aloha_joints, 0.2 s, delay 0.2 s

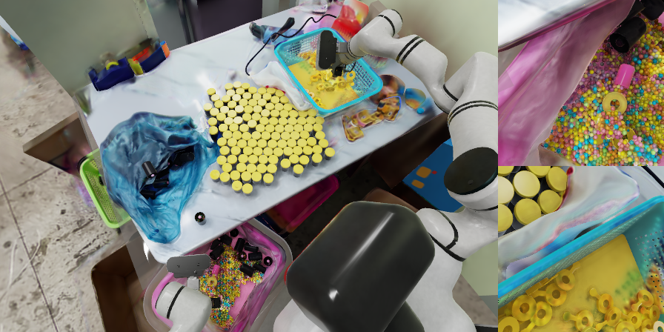R joints 27 65 -98 -58 -129 -63 130, 445 -598 166, 42 -36 -84, 58 -60 55, 5. L joints -31 -94 141 102 136 81 -208, 212 180 -17, 0 0 -100, -64 -77 0, 45. Camera 127 98 838, 32 -31 -89, -70 -72 0
[-0.535, -1.646, 2.465, 1.785, 2.365, 1.419, -3.627, 0.69, 0.474, 1.137, -1.714, -1.015, -2.250, -1.104, 2.276, 0.08]

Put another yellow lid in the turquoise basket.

[-0.534, -1.647, 2.465, 1.785, 2.366, 1.420, -3.627, 0.70, 0.497, 1.214, -1.733, -0.729, -2.262, -0.846, 2.074, 0.00]
